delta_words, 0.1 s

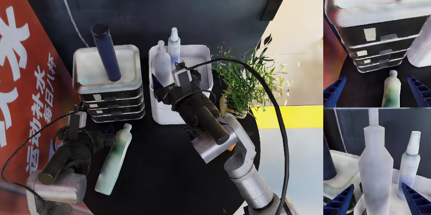R 9 715 426, -48 21 85, 87 0 49, 81. L -217 819 291, 11 59 80, 99 -2 -12, 103. Camera 1059, 0 92 39, 100 0 0

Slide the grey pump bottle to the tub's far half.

R left 7 down 3 away 9 tipaway 0 close 5
